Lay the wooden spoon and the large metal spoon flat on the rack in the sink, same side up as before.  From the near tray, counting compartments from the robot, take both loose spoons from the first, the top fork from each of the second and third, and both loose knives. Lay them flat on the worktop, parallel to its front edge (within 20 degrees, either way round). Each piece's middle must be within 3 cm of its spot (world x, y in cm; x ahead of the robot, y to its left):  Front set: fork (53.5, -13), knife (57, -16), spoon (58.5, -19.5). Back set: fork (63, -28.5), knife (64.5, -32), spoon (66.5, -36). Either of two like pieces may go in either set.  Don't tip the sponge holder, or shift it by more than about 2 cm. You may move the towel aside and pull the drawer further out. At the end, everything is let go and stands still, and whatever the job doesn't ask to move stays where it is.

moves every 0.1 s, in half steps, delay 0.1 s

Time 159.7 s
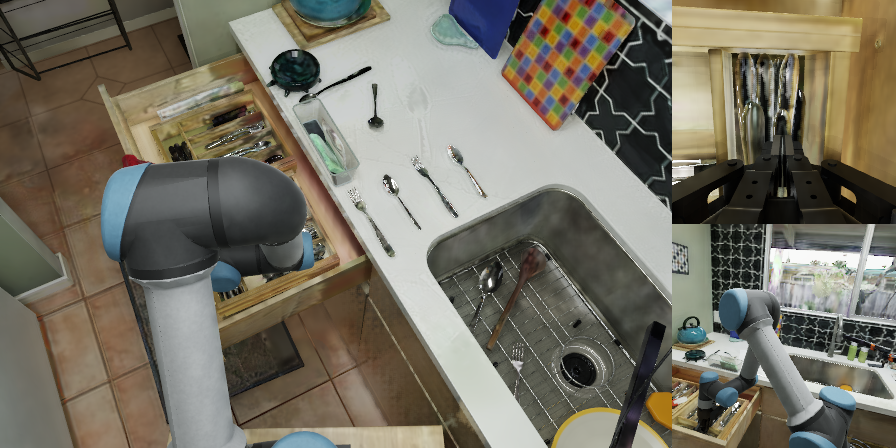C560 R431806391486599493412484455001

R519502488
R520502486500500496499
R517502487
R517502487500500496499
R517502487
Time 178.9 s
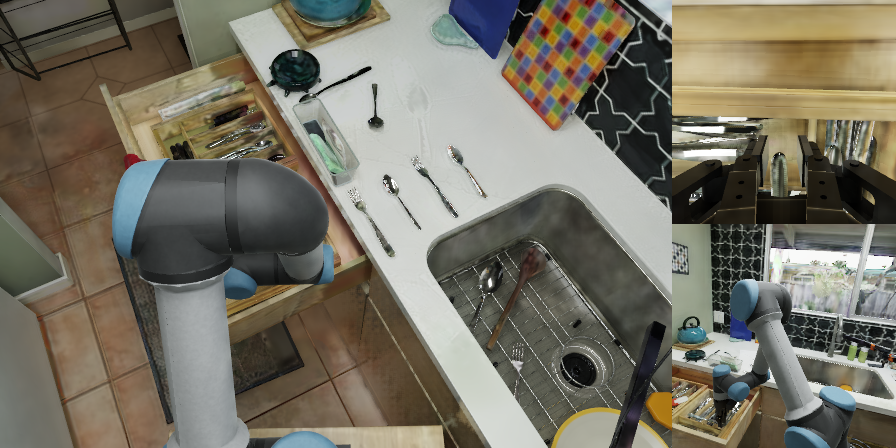C560 R453799389500600499411500454023

R500494504
R500494504
R499494502
R499496502
hold
hold
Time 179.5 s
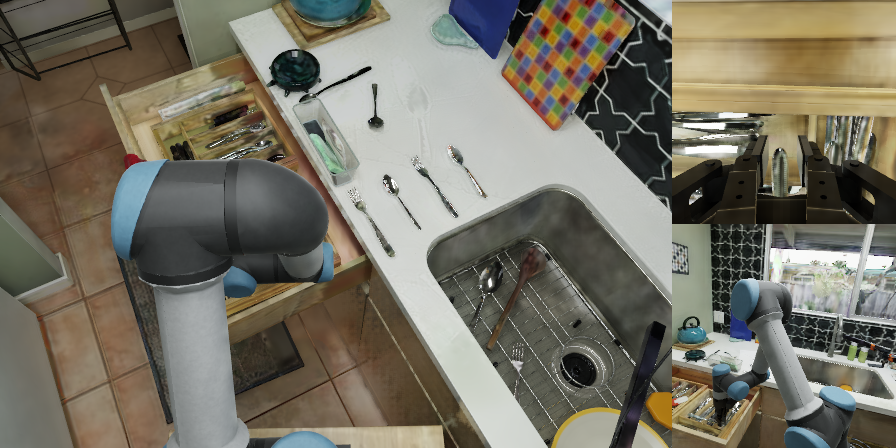C560 R452798390500600499411500454023

hold
R488500528
R460500579
R446500603
R452502590
R466504561
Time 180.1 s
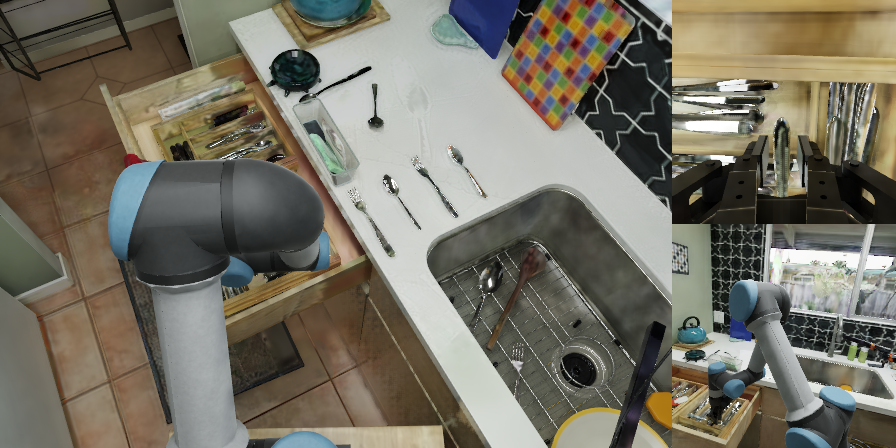C560 R448798399500600500411500454023

R481506533
R491508516
R495508504
R498508499
R499508497
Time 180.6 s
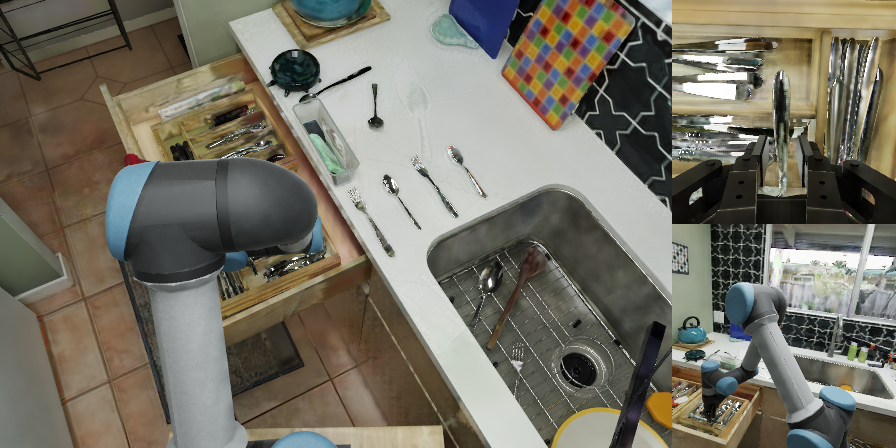C560 R446798403500600500411500454023

R499506497
R501504498
hold
hold
hold
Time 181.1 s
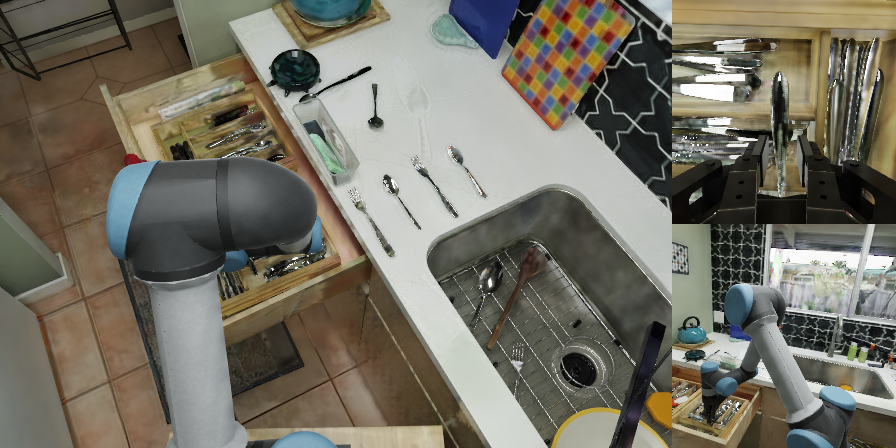C560 R446799403500600500411500454023

hold
R502500501
R502502501
R502504501502498501500
R503506502
R504508500
R503508499
R503510499
R501510498
R500510500
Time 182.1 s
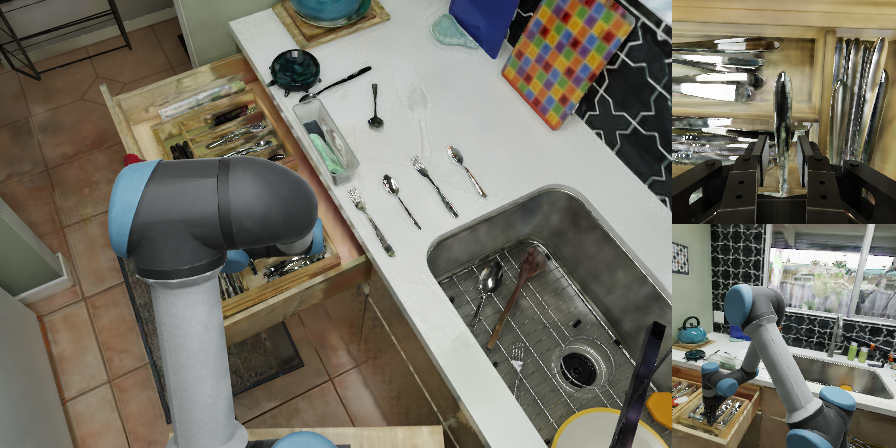C560 R446800403500600500411500454023

R500510500
R500508500
R500506500
R500506500
R499506502
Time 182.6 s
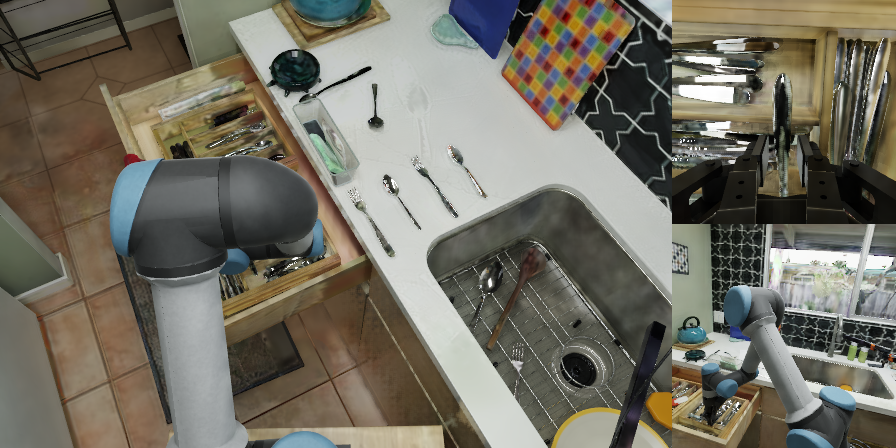C560 R446801403500600500411500454023

R499504502
hold
hold
hold
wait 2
R500500500500498500477
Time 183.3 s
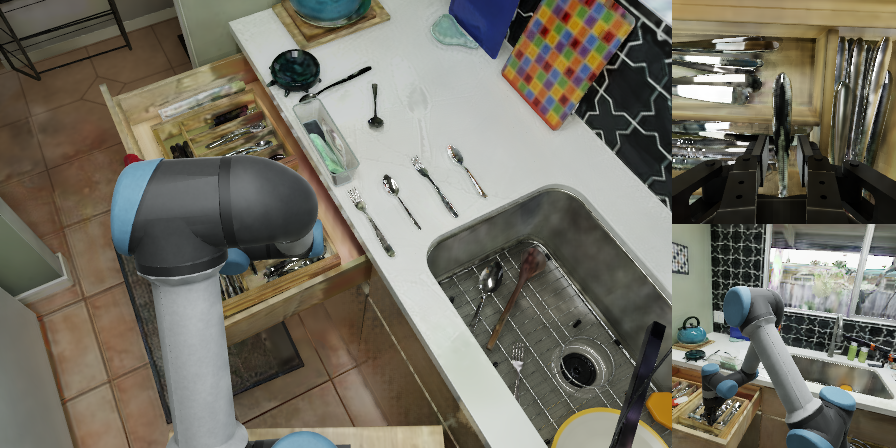C560 R446801403500600500411500454023

R500500500500498500477
R500500500500498500477
hold
R500500500500500500487
R501500498498500499489
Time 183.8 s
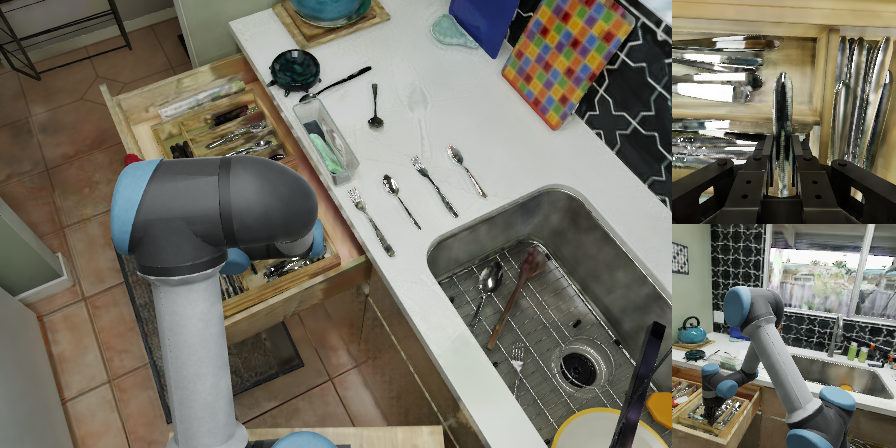C560 R446801403500600500412500453011

R501500498498500499489
R501500498498500499489
hold
hold
hold
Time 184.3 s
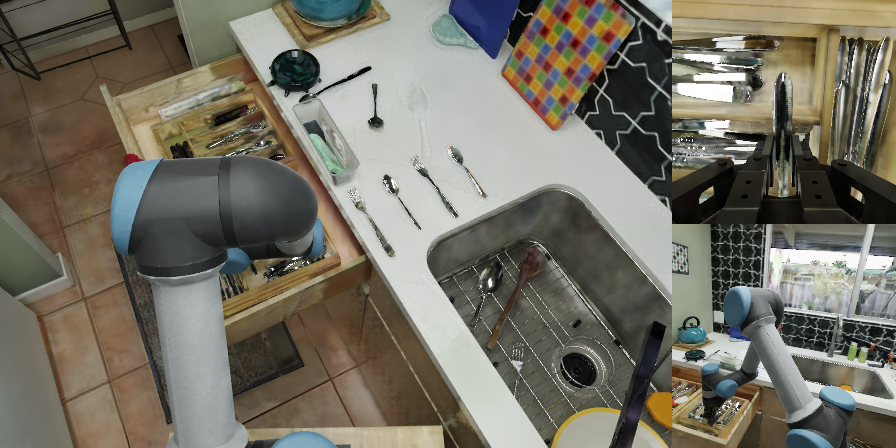C560 R446801403500600500412500453011

hold
R501492498
R501484498
R504462498
R504440498
R506404497
R508376495
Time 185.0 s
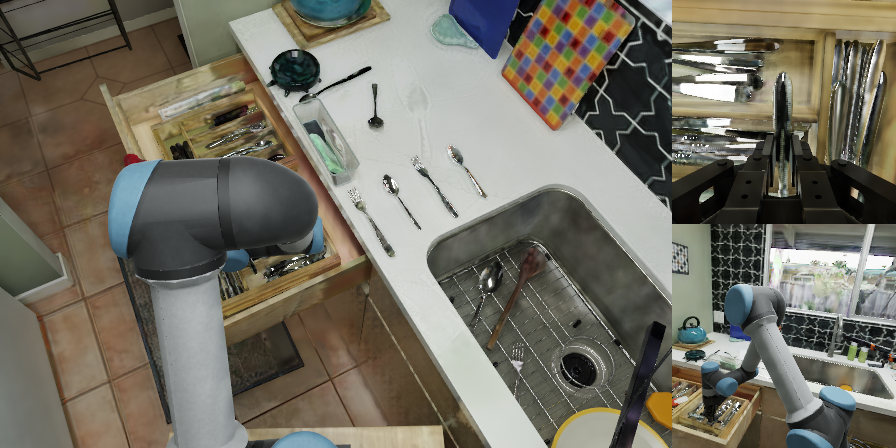C560 R446797403500600499412499453011

R510354494
R511340493
R511334493
R511330493
R511328493
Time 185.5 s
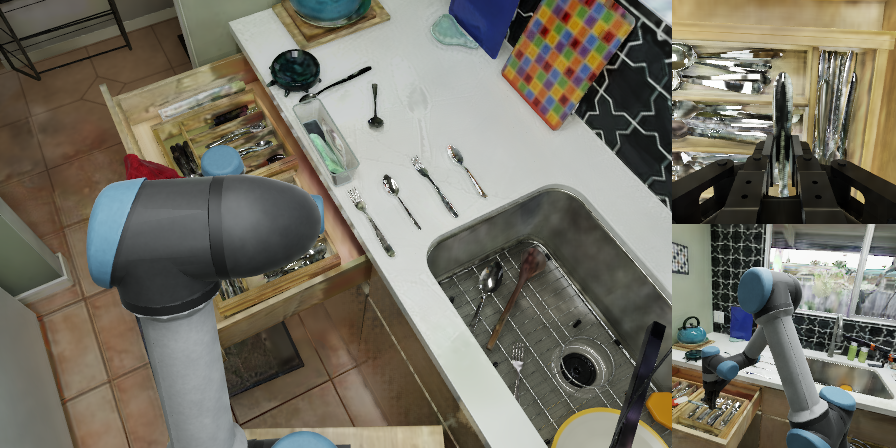C560 R447777402500600499412499453011

R513328494
R513326494
R513326494
R513326494
R511326493
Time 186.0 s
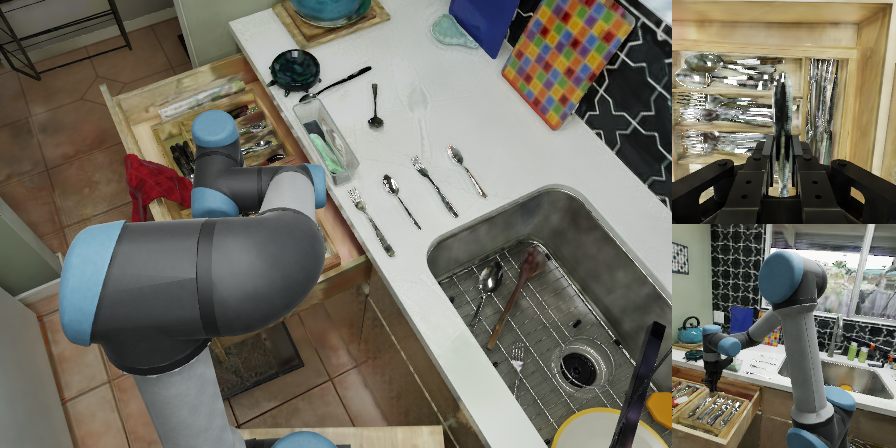C560 R449752401500600499412499453011

R511326493
R511326493
R511326493
R511324493
R509366496
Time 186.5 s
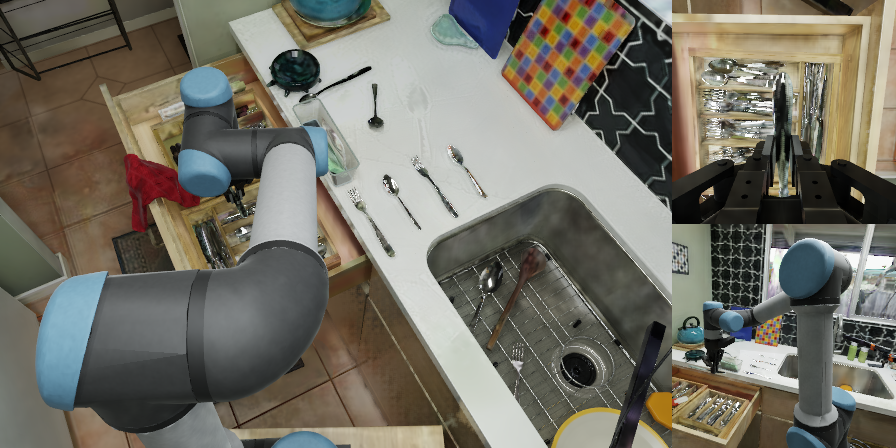C560 R450724401500600499412499453011

R506406497
R505444499
R504470498
R503482499
R503490499
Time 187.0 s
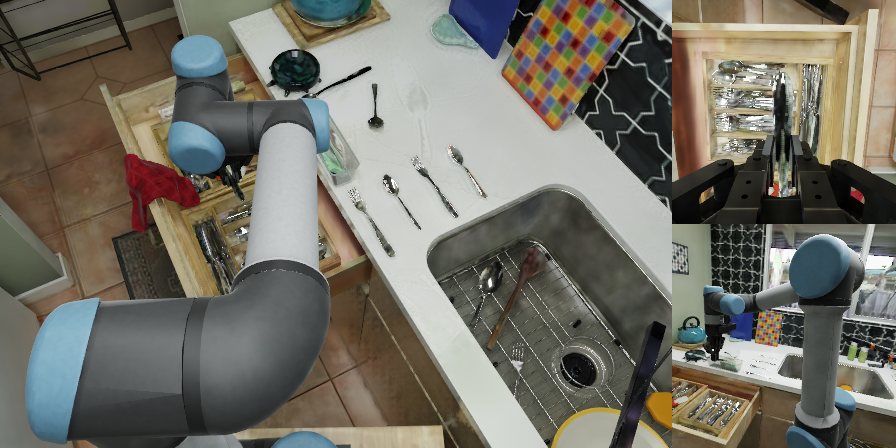C560 R451714400500600499412499453011

R503496499
hold
hold
R500504500
R500506500
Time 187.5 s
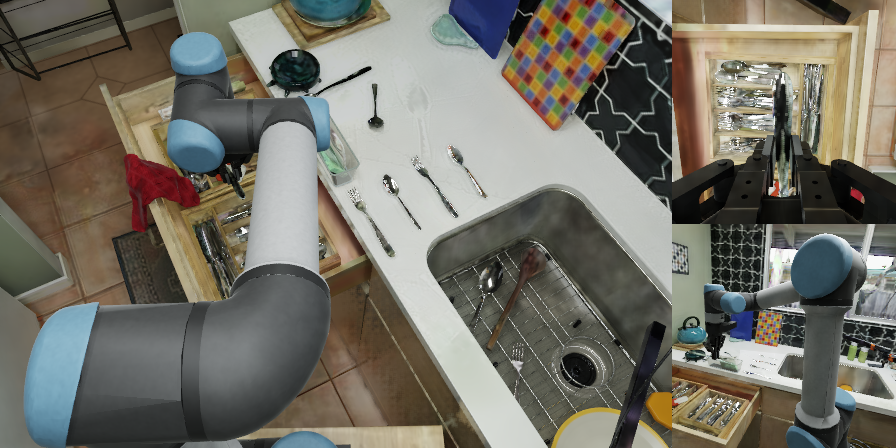C560 R451712400500600500412500453011

R500506500
R500504500
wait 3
R513508513
R554522543
R619544589
R701570632
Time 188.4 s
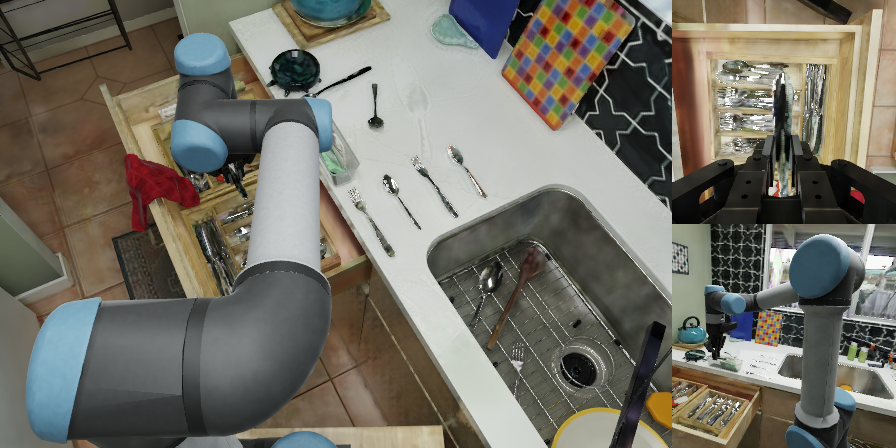C560 R455714403500600499412500453011

R680562616
R747586632
R692566595
R765592603502502501490
R709572575
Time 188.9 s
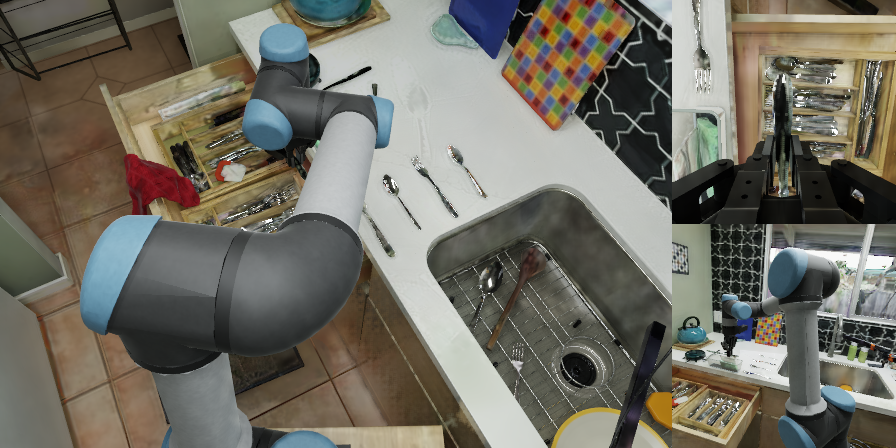C560 R483724419500600499412500453011

R785602573
R723580550
R789606541
R722582524
R774604508
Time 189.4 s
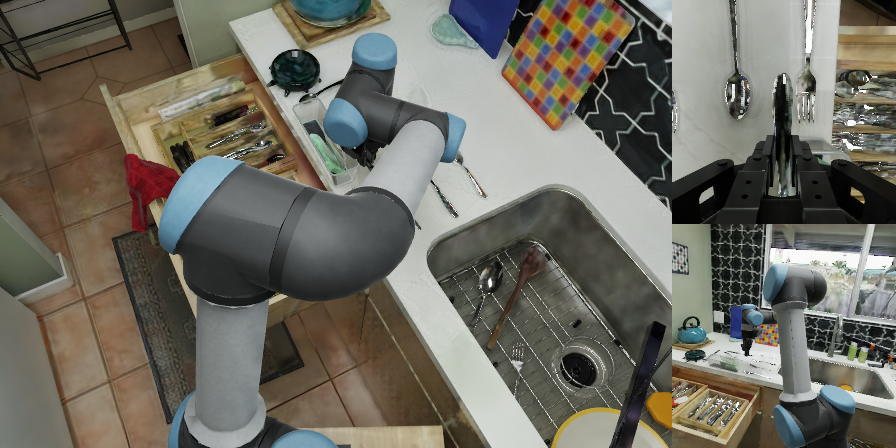C560 R524740430500600499411500454011

R708580502
R739596485
R734596473
R684576476
R649562476
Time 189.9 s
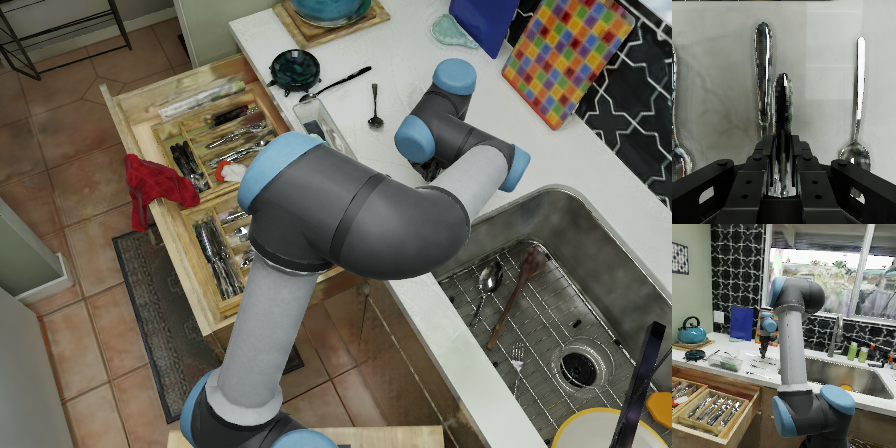C560 R559754428500600499411499454011

R594538483
R554522490
R530510497
R513504501
R507500504
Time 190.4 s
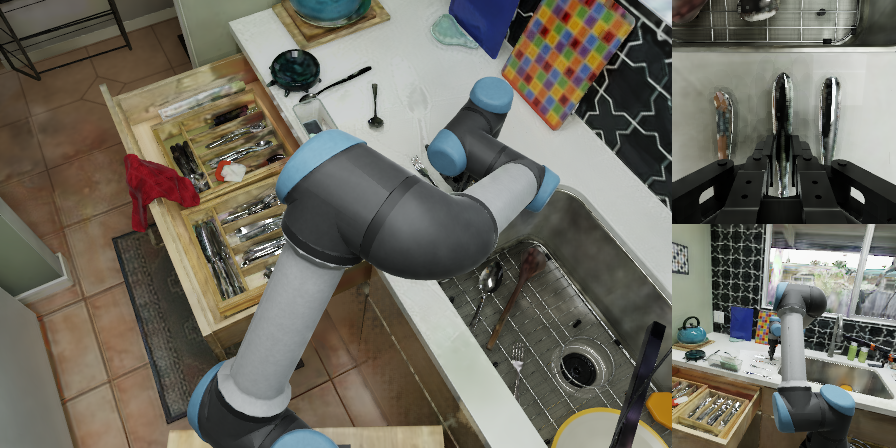C560 R571759426500600499411499454011

R502500504
hold
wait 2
R497510501
R497524501
R498522499
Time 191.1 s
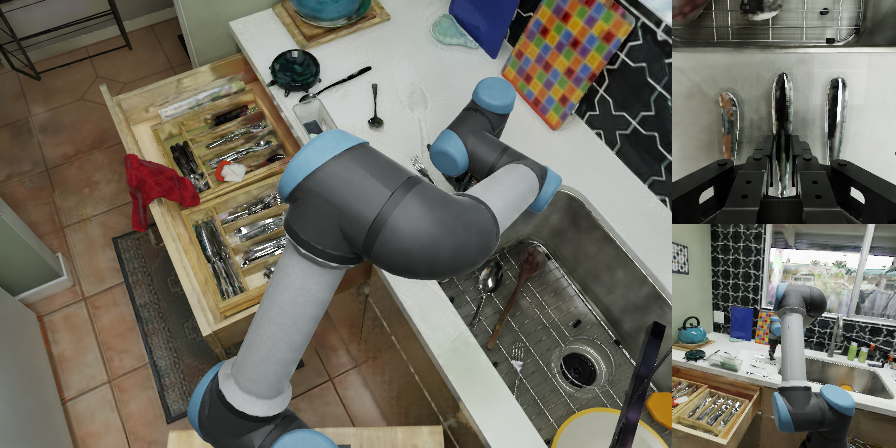C560 R571759426500600500411500454011

R497520498
R497514498
R497508498
R497506498500502500514
R497504498500502500511
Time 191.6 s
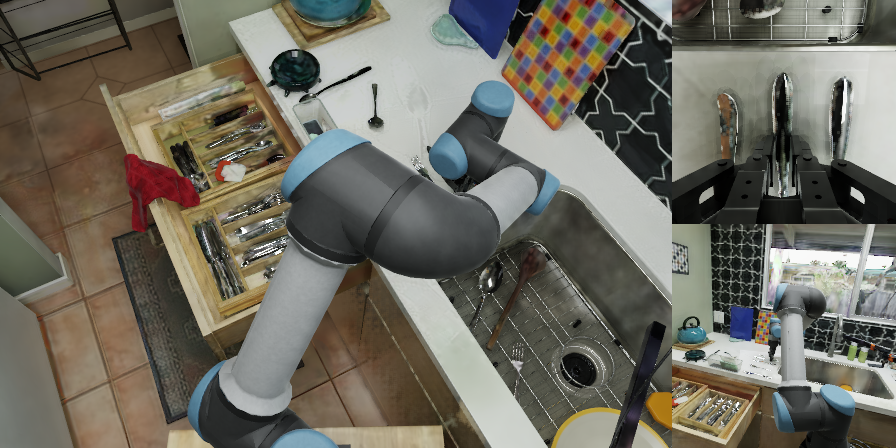C560 R571761426500600500411500454011

R497504498500502500511
R497502498500502500511
R497502498500500500507
hold
hold
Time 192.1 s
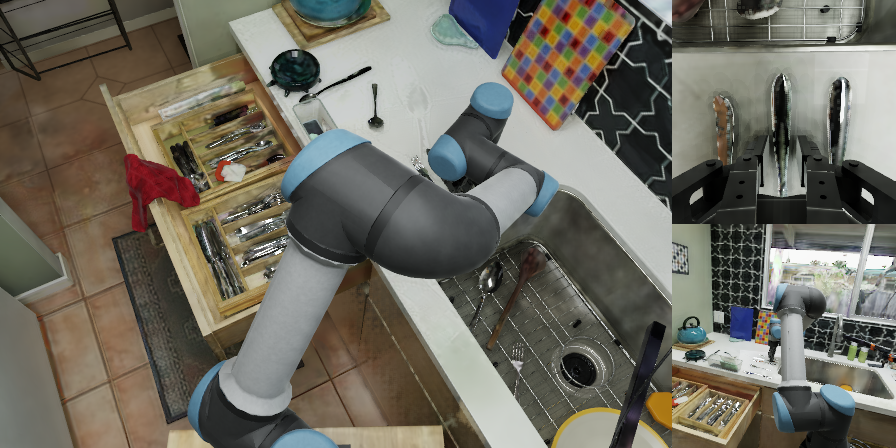C560 R571762426500600500411500455022

hold
R502496501
R502496501
R502496501
R502496501
R502496501
R502482501
R502468501
R502436501
R502408501
R502382501500500500478
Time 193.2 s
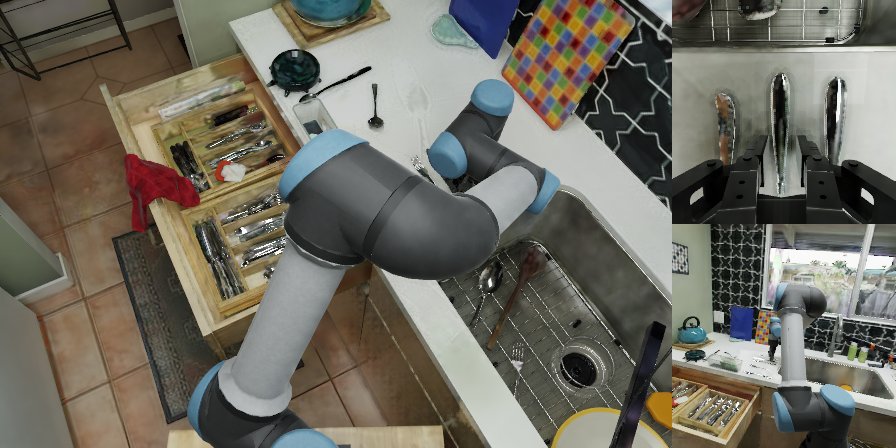C560 R571757426500600500411500454022

R500364500500500500478
R500392500500500500478
R500422500
R500454500500500500489
R500476500
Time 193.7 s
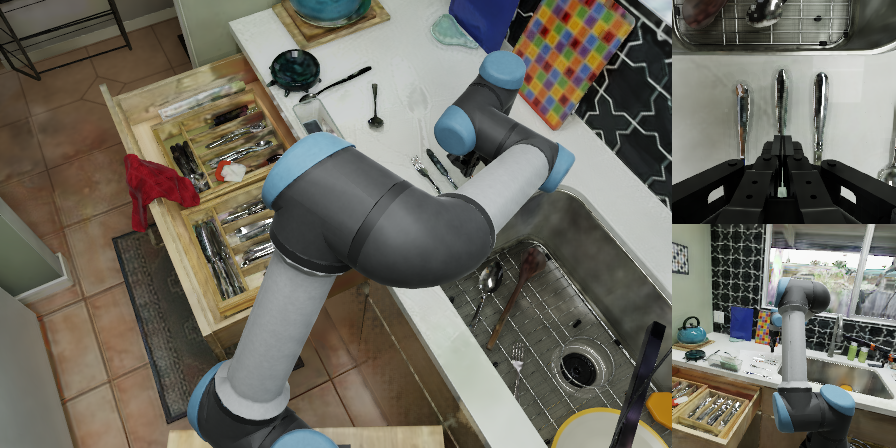C560 R571742426500600500411500454001

R500488500
R500494500
hold
hold
hold
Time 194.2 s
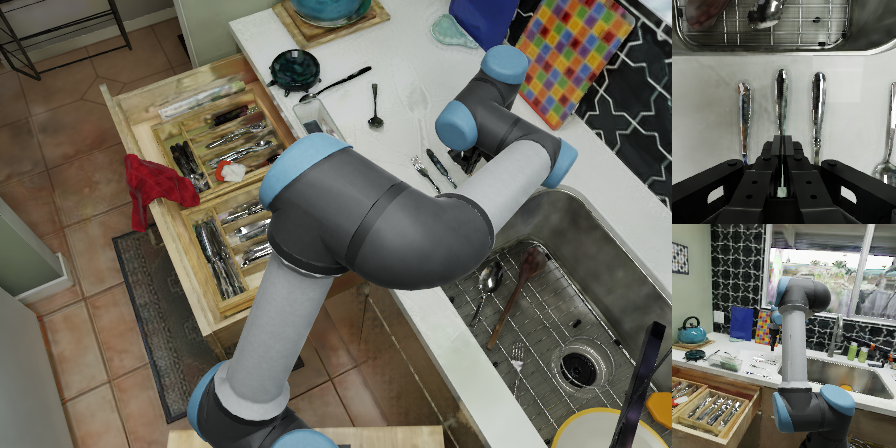C560 R571740426500600500411500454001

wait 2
R481504500
R426508496
R349514485
R264524463
R293520466
R244528438
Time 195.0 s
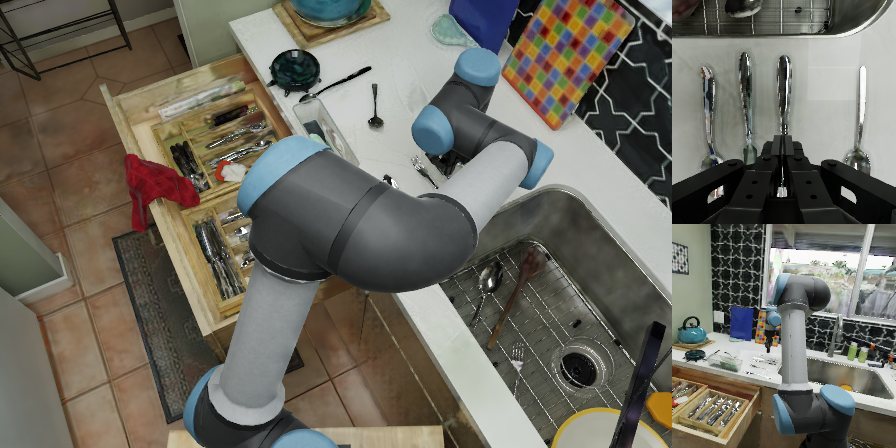C560 R556741425500600500411500454001

R308522447
R265530417
R242538387
R289532401
R283536379
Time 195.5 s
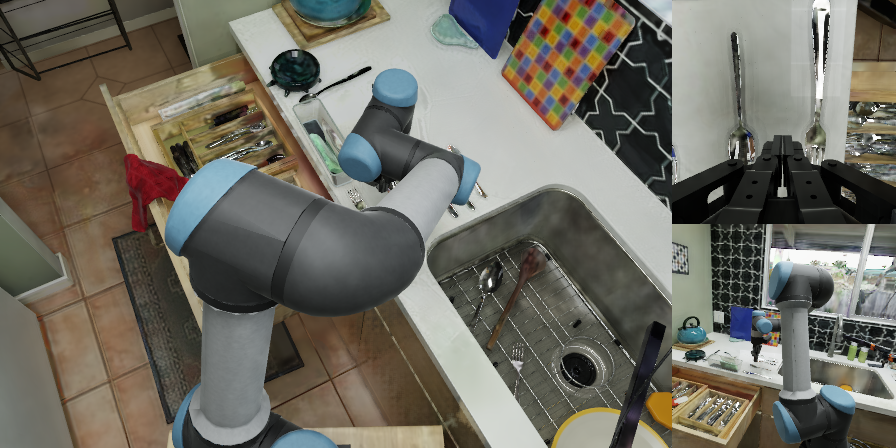C560 R517746413500600500411500454001

R308536377
R340532389
R388524418
R432516446
R464510470
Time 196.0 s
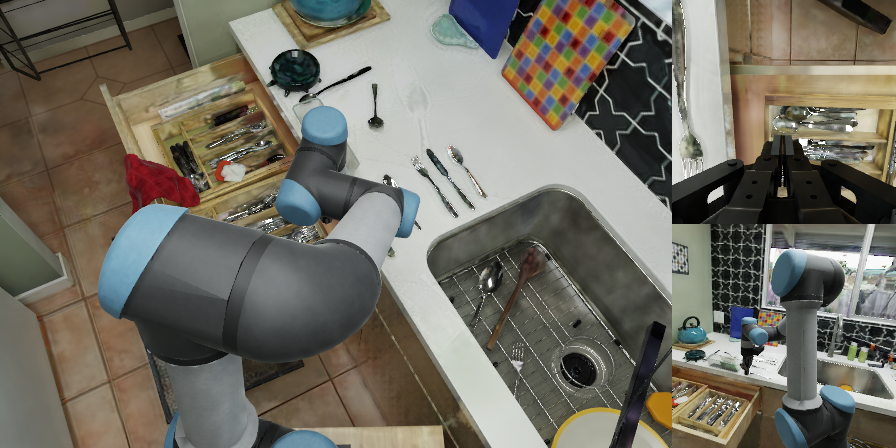C560 R493750398500600500411500454001

R484506484
R492504490
R496504495
R498502496
hold
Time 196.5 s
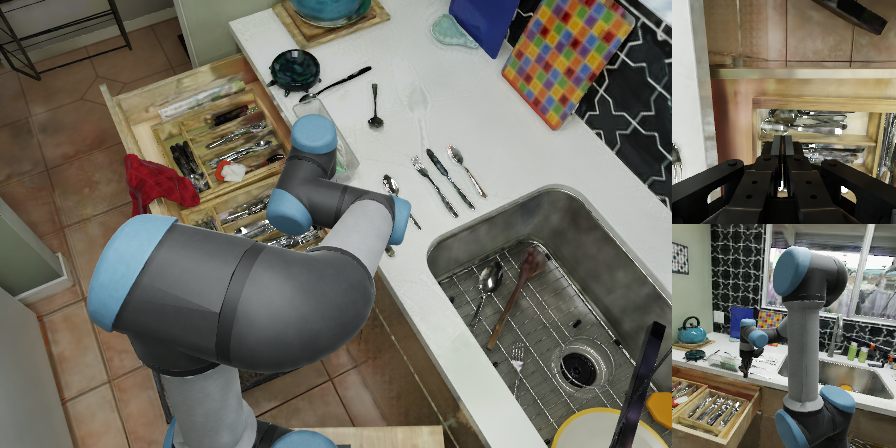C560 R491750396500600500411500454001

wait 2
R478516513
R413558537
R321620559
R333612555
R257664550
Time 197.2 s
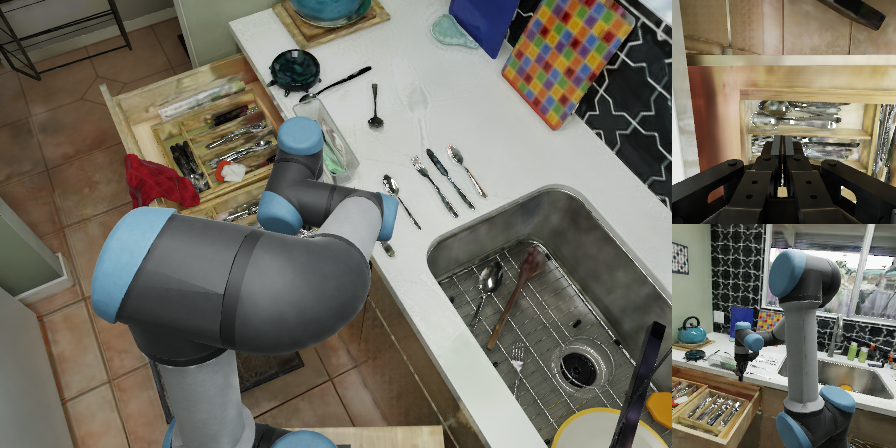C560 R478758401500600500411500454001

R310630532
R253668513
R311632502
R286652481
R313636471
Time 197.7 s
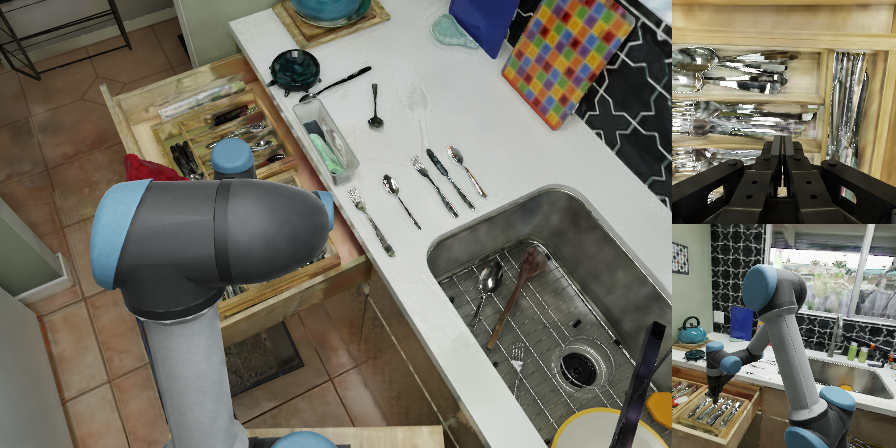C560 R449777404500600500411500454001

R360604473
R409570481
R452540488
R477522496
R489512498
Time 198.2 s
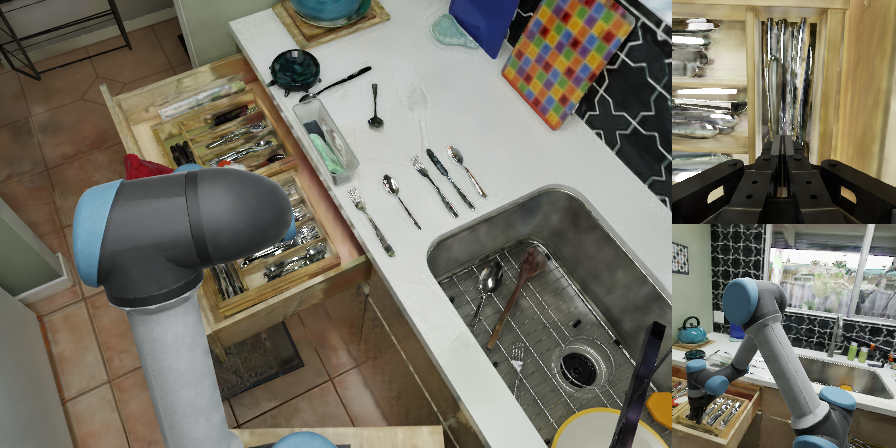C560 R429791401500600500411500454001

R496508500
R500506500
R502504501
hold
hold
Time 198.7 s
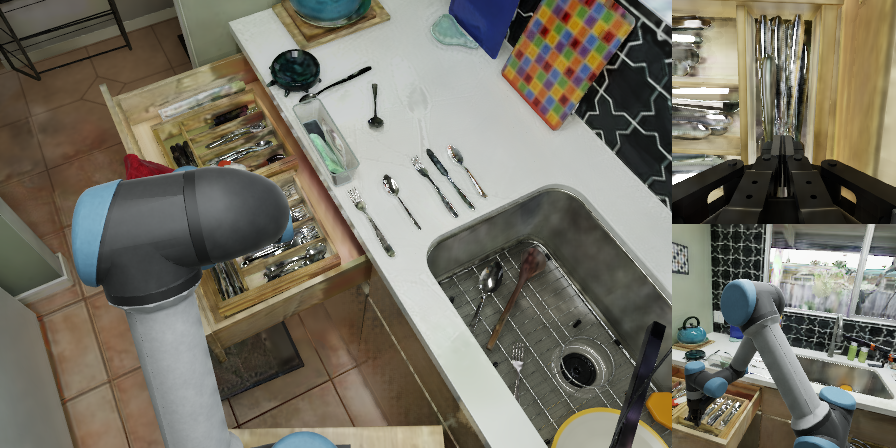C560 R429793401500600500411500454001

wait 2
R508526498504500489499
R524572491515500471499
R531592486520500463499
R527580486517500468499
R519556488511500477499
